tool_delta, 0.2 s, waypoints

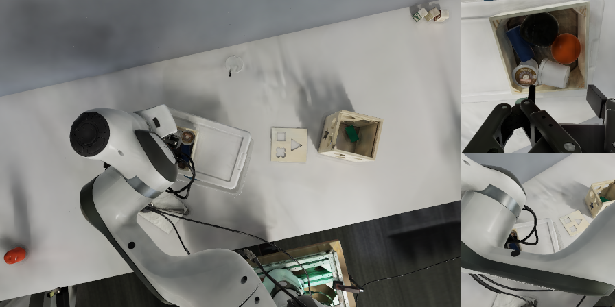R -198 717 84, 6 99 12, -94 1 34, 64. Camera 963, -1 100 4, 100 1 0

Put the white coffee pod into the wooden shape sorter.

R502498536499499503501
